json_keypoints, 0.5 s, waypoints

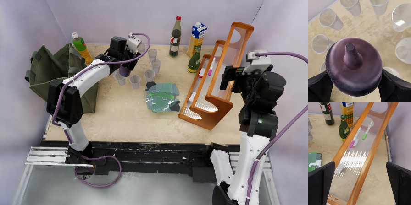R 254 -336 369, 97 -3 -24, 0 -100 9, 90. L 488 121 177, 77 -23 -60, -46 -85 -26, 70. Camera -144 -34 890, 46 1 -89, 2 -100 0
{"right": {"points": [137.8, -332.5, 397.3, 254.5, -280.6, 363.7, 254.2, -390.5, 373.8]}, "left": {"points": [395.9, 148.7, 249.2, 467.4, 82.8, 165.8, 508.5, 158.9, 189.0]}}

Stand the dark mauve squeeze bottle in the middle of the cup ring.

{"right": {"points": [137.8, -332.6, 397.2, 254.5, -280.6, 363.7, 254.2, -390.5, 373.8]}, "left": {"points": [455.9, 140.2, 213.0, 554.2, 79.1, 173.3, 570.7, 124.0, 174.1]}}
